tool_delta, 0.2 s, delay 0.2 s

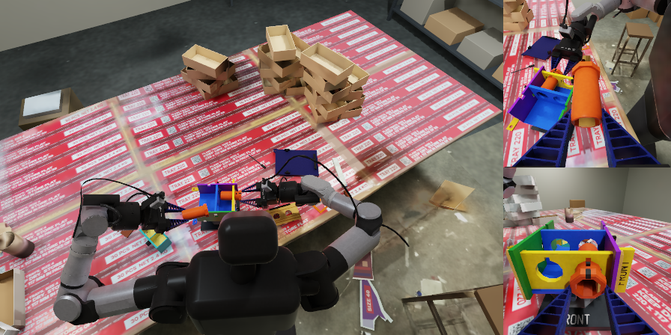R -68 1093 578, -99 12 -1, -1 -2 100, 44. L -251 922 415, 84 48 24, 29 -3 -96, 38. Camera 1220, -2 83 55, 100 3 0

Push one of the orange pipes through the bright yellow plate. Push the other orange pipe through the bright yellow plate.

R501500507500500500456 L500500500500500500462
